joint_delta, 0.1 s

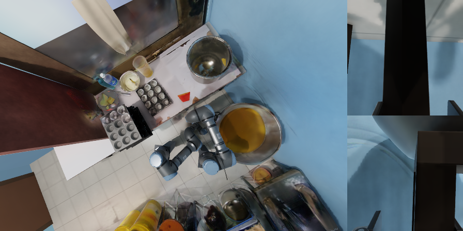R joints -62 -186 -81 -123 23 207, 448 -419 411, 13 -97 20, -99 -13 2, 73. L joints -134 -221 -27 46 88 180, 440 -407 227, 64 -67 -37, 72 69 0, 72. Camera 304 -36 1956, 7 14 -99, 10 -99 -13

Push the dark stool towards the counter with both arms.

R504510506501491491499 L514508500499511496499
